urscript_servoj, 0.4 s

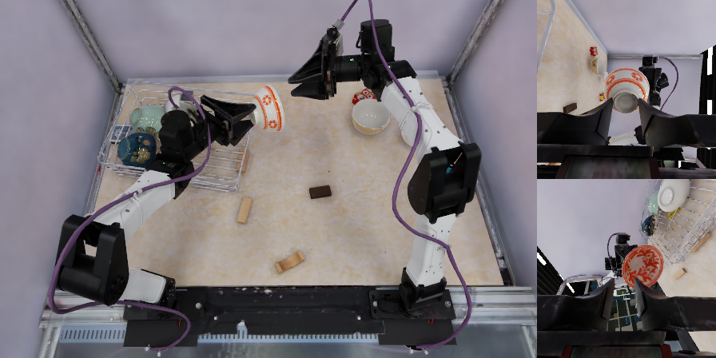R joints 15 115 112 -24 -65 59, 428 -27 335, 13 98 -18, 6 -18 -98, 39. L joints -17 80 49 26 23 -86, 386 85 279, 76 -65 -9, 5 -8 100, 48. Camera -162 16 957, 48 3 -88, 0 -100 -3
servoj([0.2547, 2.0124, 1.9599, -0.4195, -1.1429, 1.0345]) # right
rq_move(142) # right
servoj([-0.3026, 1.3955, 0.8500, 0.4571, 0.4047, -1.4999]) # left
rq_move(114) # left

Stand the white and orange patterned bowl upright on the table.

rq_move(139) # right
servoj([-0.3049, 1.3998, 0.8513, 0.4473, 0.3981, -1.4961]) # left
rq_move(238) # left
